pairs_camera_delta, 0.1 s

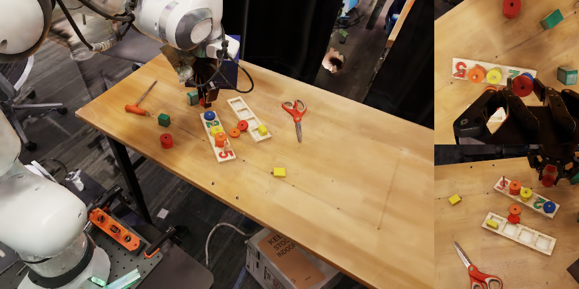R -37 -130 899, -3 68 73, -44 -66 61, 36. Camera 698, 0 -67 -75

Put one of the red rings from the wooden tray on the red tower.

position x=-36 y=+20 z=-17 rotation rx=+1.5 ry=+0.8 rz=-1.4 grip=-36
